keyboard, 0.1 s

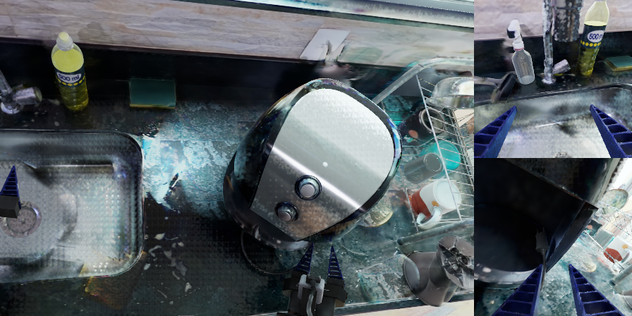R 394 788 156, 27 10 96, 87 -44 -20, 39. L -264 763 265, 5 28 96, 100 -1 -5, 103. Camera 866, 24 89 39, 97 -26 0

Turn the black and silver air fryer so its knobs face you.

R> f2 w2 i3 e4 j5 z8
